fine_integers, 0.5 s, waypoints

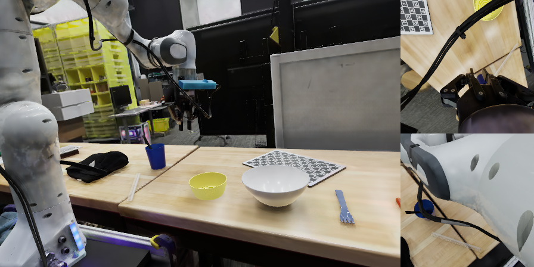R 482 -171 175, -10 9 -99, -78 61 13, 32. Camera -374 -594 371, 89 38 -23, 36 -92 -13
48199,-17077,17475,13583,-27716,-1898,3191

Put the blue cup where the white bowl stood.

53728,-3135,16251,16308,-26063,-1564,3189
